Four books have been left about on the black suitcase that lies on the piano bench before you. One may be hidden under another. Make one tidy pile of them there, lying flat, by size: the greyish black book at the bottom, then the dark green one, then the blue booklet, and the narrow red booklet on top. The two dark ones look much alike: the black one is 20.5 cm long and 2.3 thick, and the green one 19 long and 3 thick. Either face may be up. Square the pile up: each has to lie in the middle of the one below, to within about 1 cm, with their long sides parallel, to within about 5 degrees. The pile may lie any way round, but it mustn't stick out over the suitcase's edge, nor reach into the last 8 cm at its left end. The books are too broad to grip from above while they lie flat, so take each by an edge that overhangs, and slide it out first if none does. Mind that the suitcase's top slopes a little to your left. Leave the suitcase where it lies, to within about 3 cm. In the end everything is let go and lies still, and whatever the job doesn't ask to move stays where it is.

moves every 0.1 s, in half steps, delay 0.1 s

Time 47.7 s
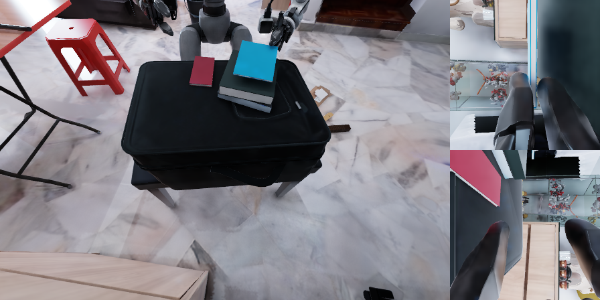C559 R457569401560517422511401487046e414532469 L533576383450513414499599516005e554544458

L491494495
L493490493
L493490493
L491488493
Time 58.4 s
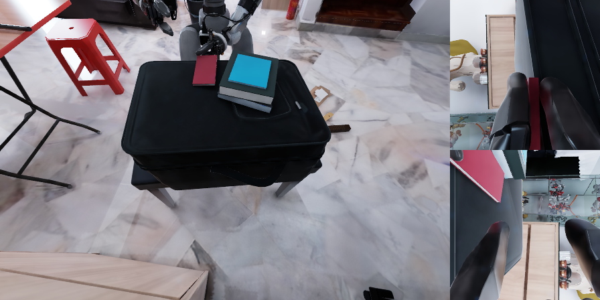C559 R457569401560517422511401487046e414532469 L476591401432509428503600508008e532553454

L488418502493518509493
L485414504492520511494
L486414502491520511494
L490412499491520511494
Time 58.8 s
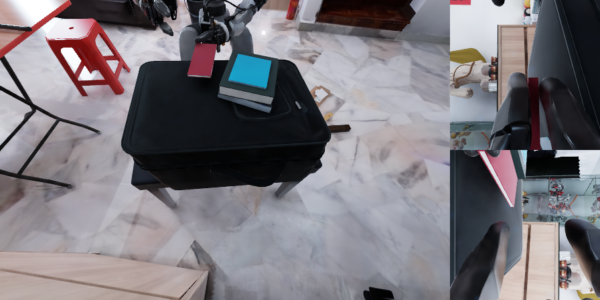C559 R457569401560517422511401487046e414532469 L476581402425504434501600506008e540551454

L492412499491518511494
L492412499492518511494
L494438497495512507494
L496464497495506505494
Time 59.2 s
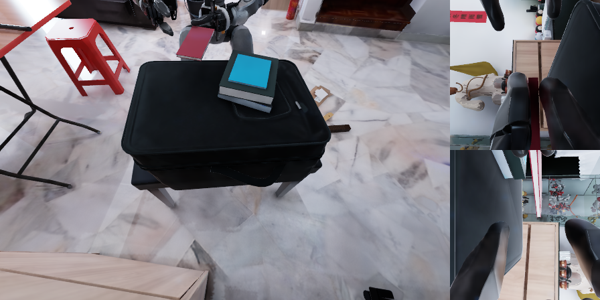C559 R457569401560517422511401487046e414532469 L475569402418499442497600502008e545548452

L499484496
L501486494
L503488494
L503488494
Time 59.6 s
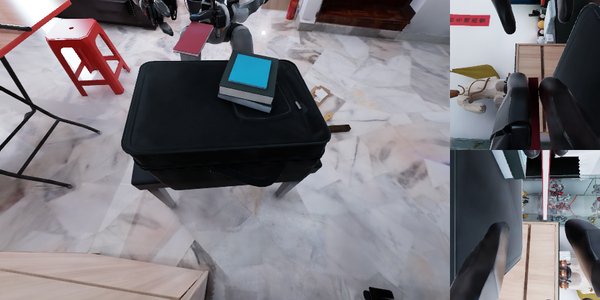C559 R457569401560517422511401487046e414532469 L474568402418498443496600502008e546548452

L501490494
L501492496
L500496498
hold
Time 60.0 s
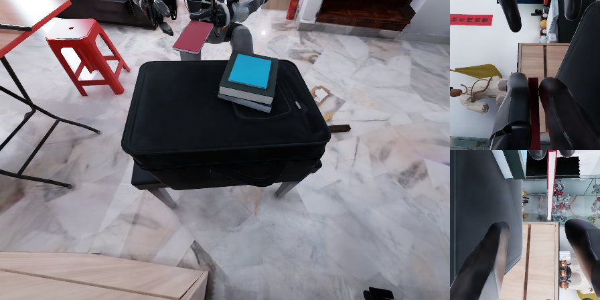C559 R457569401560517422511401487046e414532469 L474566401418497442495600501008e546548452

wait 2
L504500499e502500500
L511502491496502499494e502498498
L524502483492504499494e505494495
L540508475490506497494e507492491
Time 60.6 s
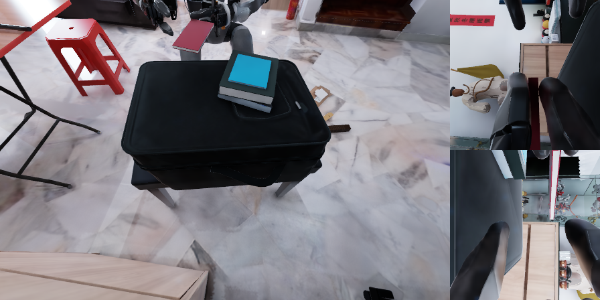C559 R457569401560517422511401487046e414532469 L477566399417495444495600498008e547547451

L554510469490506497494e509490489
L569510467492506497494e511488489
L583508466496504499494e512486487
L593504466501502504494e514486488
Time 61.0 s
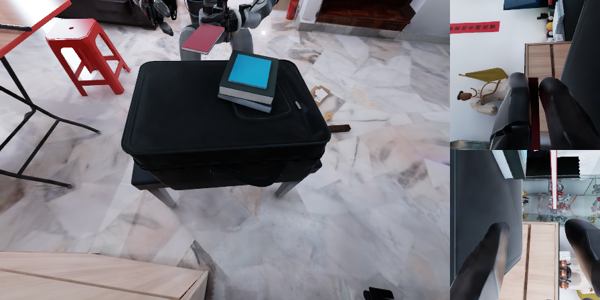C559 R457569401560517422511401487046e414532469 L488567394415492448495600493008e548545449

L599498469507500507494e512484487
L600492473513496512494e512484487
L600486477516492516494e513484490
L591482480516490518494e509486491
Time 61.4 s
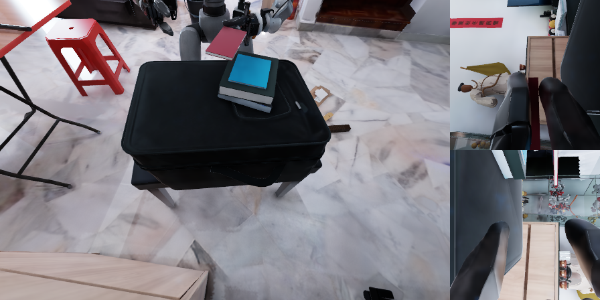C559 R457569401560517422511401487046e414532469 L505565390416489446488599499008e550543447

L583480485516490518494e509488491
L566482488512490516494e507490493
L545488492509492511494e505492495
L525496493505494505494e503496496
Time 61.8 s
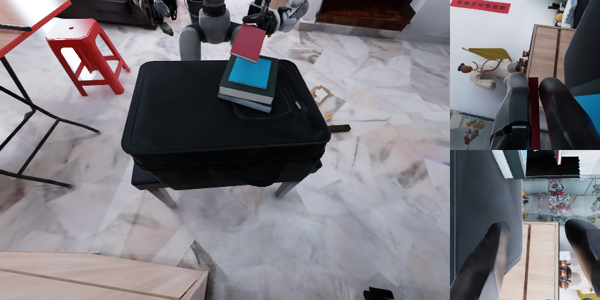C559 R457569401560517422511401487046e414532469 L513562389419485443479598504008e552541446

L515500496
L511500495
L509502495
L506502497
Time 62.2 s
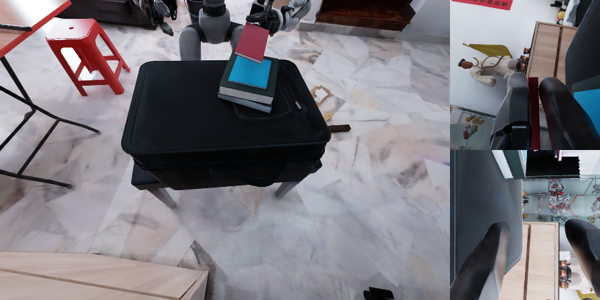C559 R457569401560517422511401487046e414532469 L514562389420485442479598504008e552541446

L506502497
L506500497
L504500497
hold
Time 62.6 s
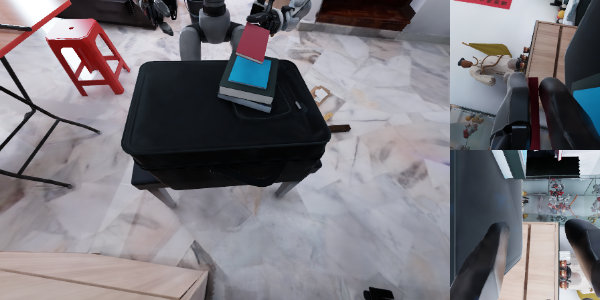C559 R457569401560517422511401487046e414532469 L515562388420486441479598505008e552541446

hold
hold
hold
L502522500508504489494
L502548500515506476494
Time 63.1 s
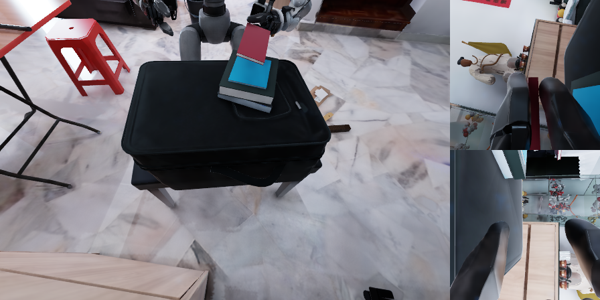C559 R457569401560517422511401487046e414532469 L516562388421487441480598505008e552540445

L502570502523508467494
L501578506525508465494
L499556506517506476494
L499536506510504487494
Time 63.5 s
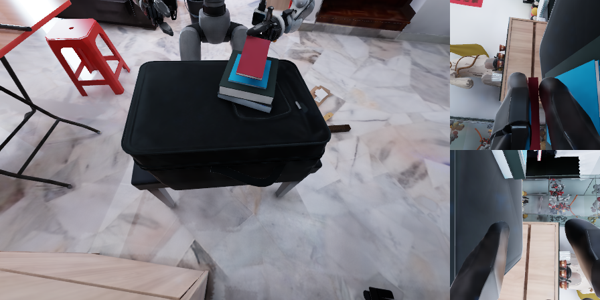C559 R457569401560517422511401487046e414532469 L516572387418508443497599517008e551539442

L499520506505504495494
L499516506
L499512506502502498516
L497510506500502498516
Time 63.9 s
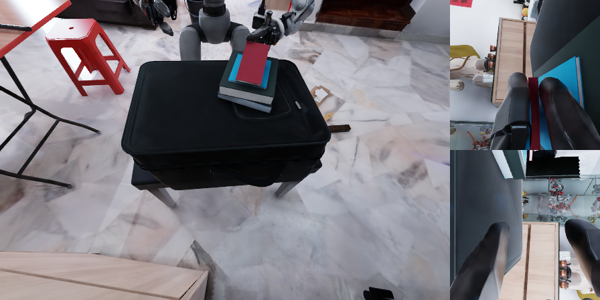C559 R457569401560517422511401487046e414532469 L516575388418510444499598519010e549539440

L497506504500502498512
L497506506
L497506506
L497506506
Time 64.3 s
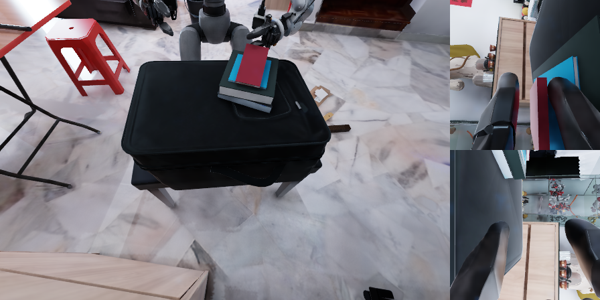C559 R457569401560517422511401487046e414532469 L516575388418510444499598518022e549539440

L499506504
L500510502517502494500
L498510500531504492500
L497502496539502493500
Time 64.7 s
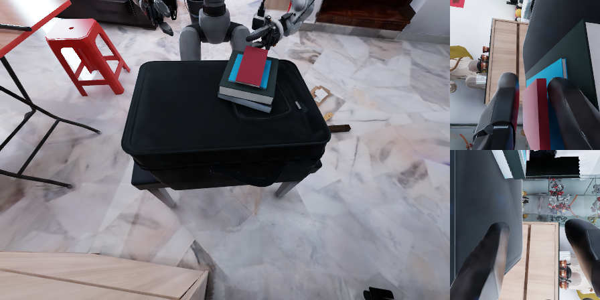C559 R457569401560517422511401487046e414532469 L516577389418518446504596527022e549538440

L497502496541502493500
L499500496541500493500
L499502496541500493500
L501496506524500499500
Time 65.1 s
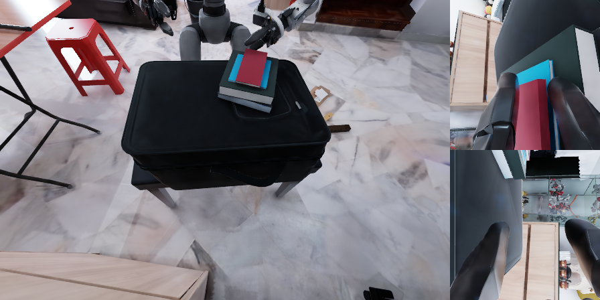C559 R457569401560517422511401487046e414532469 L516579389419538455510585552022e551538440

L504494517510498501500
L507492525
L505488523
L501478522494496501515
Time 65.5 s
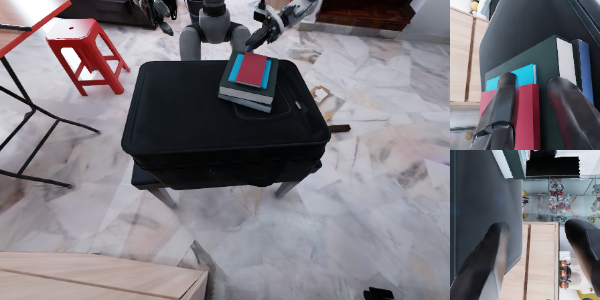C559 R457569401560517422511401487046e414532469 L517580394420541457511581557022e553540447

L499470526490492501515
L494454528484488500508
L492444527480486497500
L494452511482490500500
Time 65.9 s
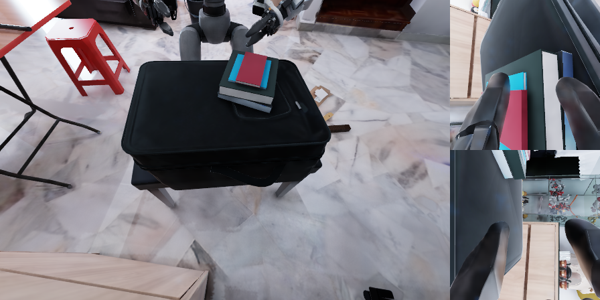C559 R457569401560517422511401487046e414532469 L517576402423540450509584553036e557541459

L496466497488494500500
L501482490494496501500
L503492496
L504496499
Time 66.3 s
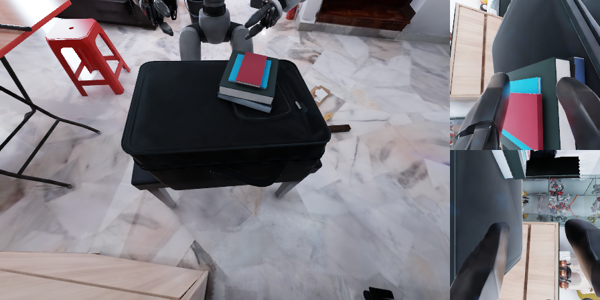C559 R457569401560517422511401487046e414532469 L516573401424538447508586550036e558541464

L504496501
L502496500
hold
hold
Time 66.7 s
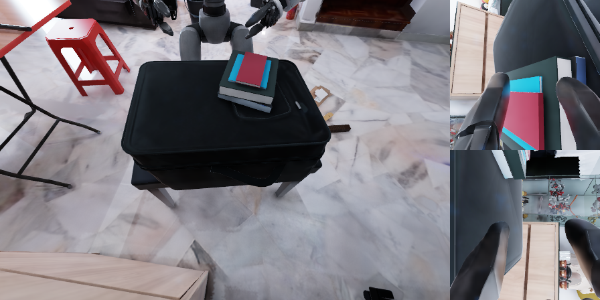C559 R457569401560517422511401487046e414532469 L517573401424537447507586550036e558541465

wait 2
L504500501498498500500e499500504
L510498501494490501500e498502518
L522494501486480500500e497504538
L536486503476470497500e493504558
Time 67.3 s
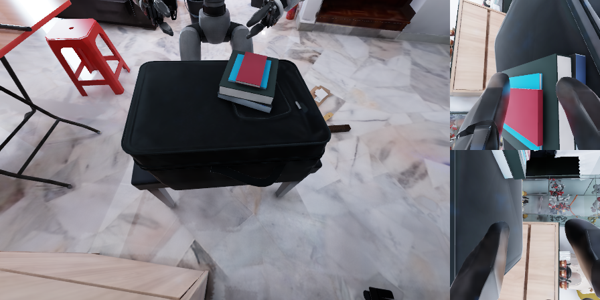C559 R457569401560517422511401487046e414532469 L519573402427536441504587549036e558541469

L548474502467464492500e489502569
L560460504460460485500e488494575
L566450507456462480500e486488573
L563444510456468478500e488484565
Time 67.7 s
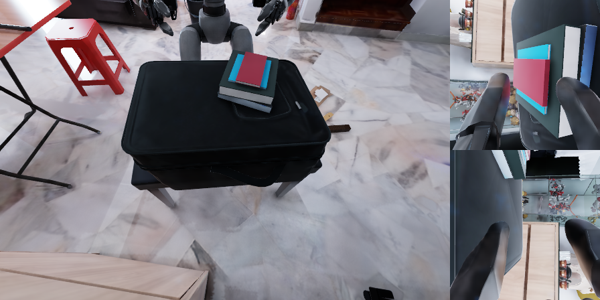C559 R457569401560517422511401487046e414532469 L530568405448525418501596528036e556540482

L551448511463476477500e487484551
L533462508474484482500e492488533
L516478502487492490500e494496515
L504492501495498495500
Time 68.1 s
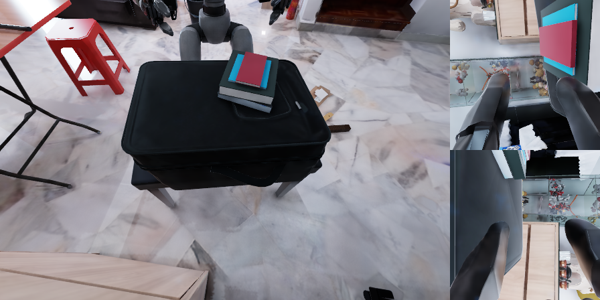C559 R457569401560517422511401487046e414532469 L536561406457517411507599515036e555538488

hold
L497504504
L497504504
L498504502
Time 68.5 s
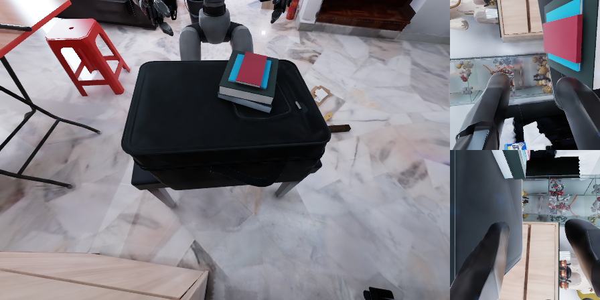C559 R457569401560517422511401487046e414532469 L536561405458516411508599514036e554538488

hold
hold
hold
hold
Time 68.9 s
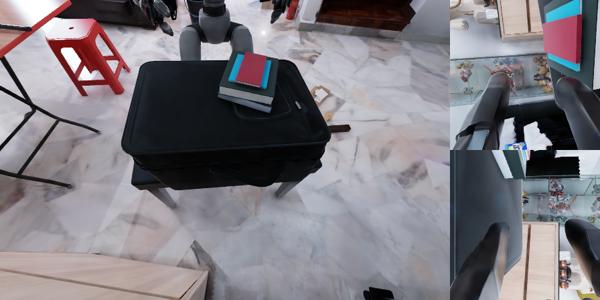C559 R457569401560517422511401487046e414532469 L536561406458516411508599514036e554538488

hold
hold
hold
hold
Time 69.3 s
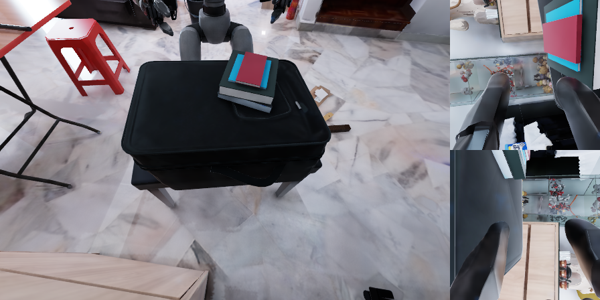C559 R457569401560517422511401487046e414532469 L536561406458516411508599514036e554538488

hold
hold
hold
hold
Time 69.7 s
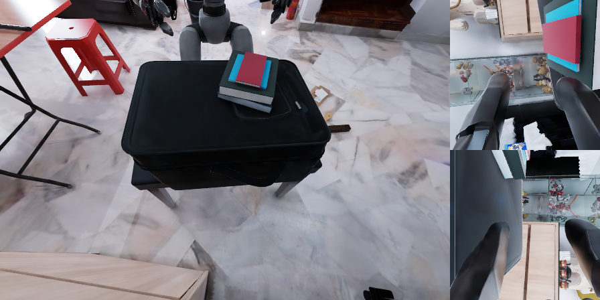C559 R457569401560517422511401487046e414532469 L536561406458517411508599514036e554538488

hold
hold
hold
hold
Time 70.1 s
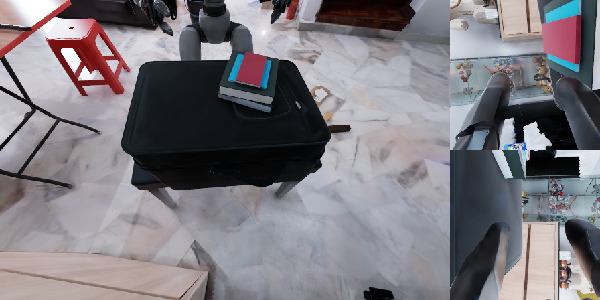C559 R457569401560517422511401487046e414532469 L536561406458517411508599514036e554539488

done
